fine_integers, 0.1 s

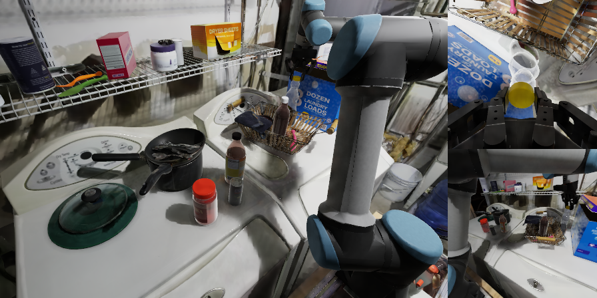R 637 -363 236, 15 -19 -97, 77 64 0, 34. Camera 16 514 561, 65 -49 -59, -59 -81 2
63700,-36323,23560,12338,26413,-1565,3360

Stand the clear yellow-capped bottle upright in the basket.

63980,-36462,25186,12354,26448,-1521,29
